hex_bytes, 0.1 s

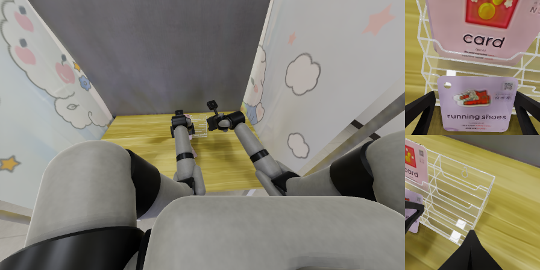R 40 480 563, -39 63 67, 86 1 50, 0. L -114 549 558, -3 80 60, 98 -8 16, 84. Base. Camera 588, 0 72 70, 100 0 0

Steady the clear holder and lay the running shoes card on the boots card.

800800800800800800FFF8008008008008008001F0800800800
